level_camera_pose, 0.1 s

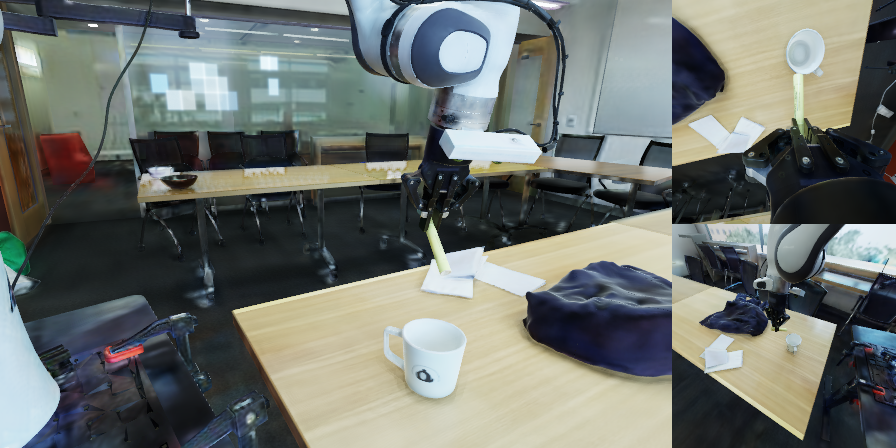R 161 182 630, -11 97 20, -97 -6 -25, 16. Camera 416, 0 28 96, 100 0 0
R540545408489597520403494475016

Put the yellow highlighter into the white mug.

R534546398487595529405497469000
